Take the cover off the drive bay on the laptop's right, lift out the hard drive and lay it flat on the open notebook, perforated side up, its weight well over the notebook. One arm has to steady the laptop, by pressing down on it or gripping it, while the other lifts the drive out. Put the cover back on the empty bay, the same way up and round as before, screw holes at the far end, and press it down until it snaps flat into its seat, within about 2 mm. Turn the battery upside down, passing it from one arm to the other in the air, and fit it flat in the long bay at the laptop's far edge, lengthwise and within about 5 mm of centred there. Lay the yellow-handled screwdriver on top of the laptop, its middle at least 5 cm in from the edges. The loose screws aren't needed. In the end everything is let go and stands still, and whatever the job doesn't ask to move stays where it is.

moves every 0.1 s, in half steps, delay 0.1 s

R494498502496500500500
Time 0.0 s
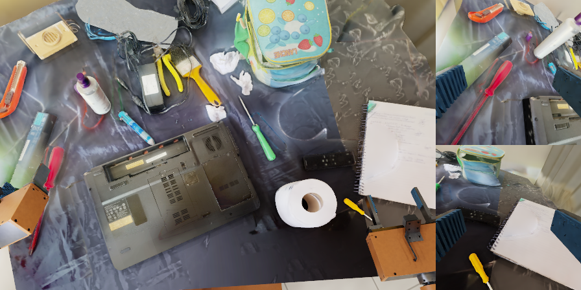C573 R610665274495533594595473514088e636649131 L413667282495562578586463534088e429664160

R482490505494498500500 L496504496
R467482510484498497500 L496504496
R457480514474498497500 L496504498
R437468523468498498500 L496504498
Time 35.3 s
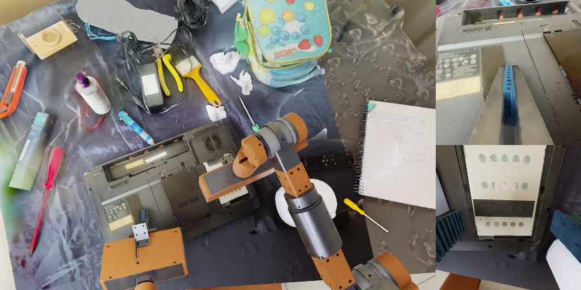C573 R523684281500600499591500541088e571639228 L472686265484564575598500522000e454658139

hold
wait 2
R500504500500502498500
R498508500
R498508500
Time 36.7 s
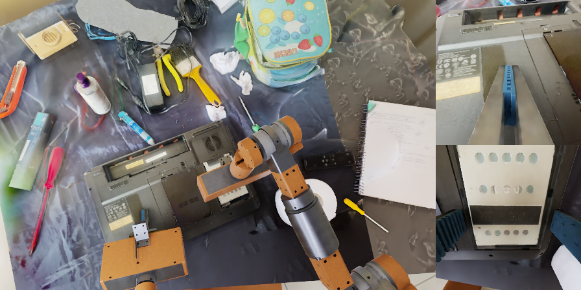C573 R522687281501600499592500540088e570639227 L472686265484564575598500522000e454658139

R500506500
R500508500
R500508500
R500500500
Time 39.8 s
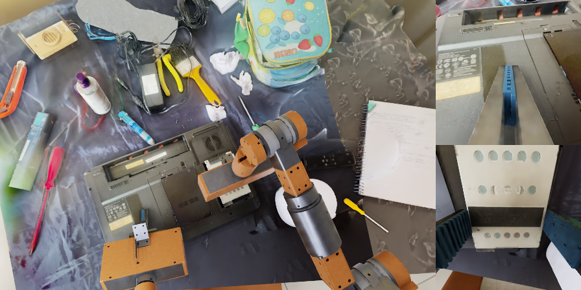C573 R523681281501600499592499540073e570638229 L472686265484564575598500522000e454658139

hold
hold
hold
R504490502 L500492500
R508484502 L500480500
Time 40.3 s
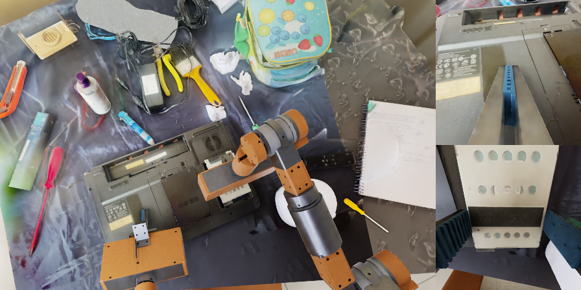C573 R523680281501600499592500540073e570637230 L472686265483564575598500522000e455658139

R520466507 L496460502
R531452512 L494442506
R553440517 L479444517494502500540
R573434518 L467452524490506499540
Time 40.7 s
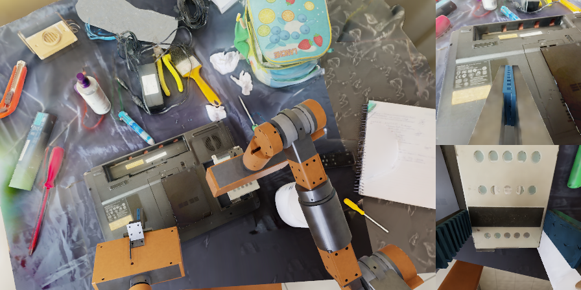C573 R530670283501600498592500540073e574636233 L469676266484566573598501520008e457658145

R597450521502510500500 L448464537484508499540e495516592
R615466520504518500500 L432480547476510499540e484518623
R627482516504518500500 L421480560476512499533
R632496513502518500500 L415484562476512501521
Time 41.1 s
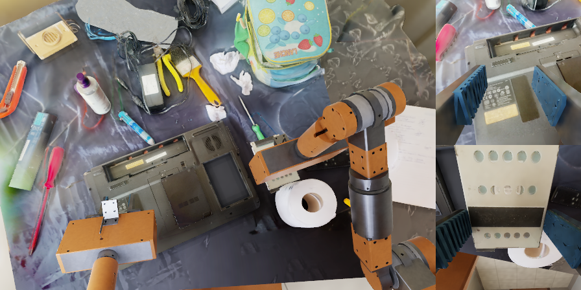C573 R550662286501600500595499532073e585636237 L458672273490577563599503513052e456660163

R634502513502520500500 L413484562476510501509
R634502513502518500500 L413484562476510499500
R634502511502518500500 L413484562474510499500
R636502511502520500500 L413484562474510501500
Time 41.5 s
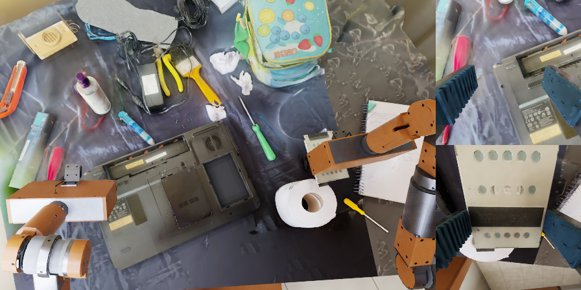C573 R582661289500600502599499517073e606640237 L438671286496590544600504501066e445656196

R636500511500518500500 L411484562476512501500
R634500511500518500500 L411488560476512501500
R630502511502518500500 L409488558474510501500
R626504510502518500500 L409486558472510501500
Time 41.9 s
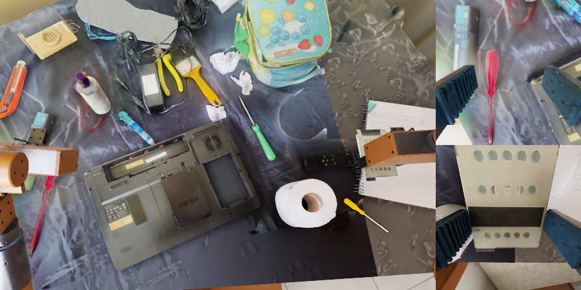C573 R611661292500600503600500503073e623640234 L419670298499597524600503491066e429646219

R600518507502516500500 L413486556474510501500
R578532504502514500500 L417486552476510501500
R552550501500506500500 L432490543480508501500
R534562500 L446496533482508501500
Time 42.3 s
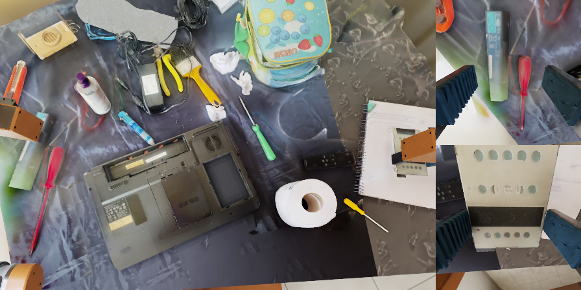C573 R627666293500600504600500494073e633641230 L404668307500600507599501483066e417633235

R516566499 L467504520490504499500
R504564498 L483508511
R500544496 L492508504
R500526496
